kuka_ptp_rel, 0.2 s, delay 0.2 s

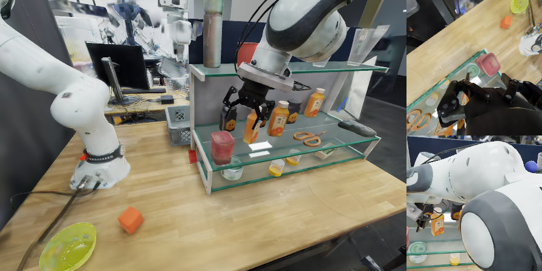R joints 20 22 6 -105 18 133 49, 586 328 285, 0 28 -96, 59 77 22, 89. Camera 180 577 537, 80 -25 -55, -28 -96 3

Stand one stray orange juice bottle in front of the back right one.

PTP_REL {A1 -3.27, A2 -1.67, A3 0.35, A4 -3.28, A5 9.68, A6 0.46, A7 0.86}
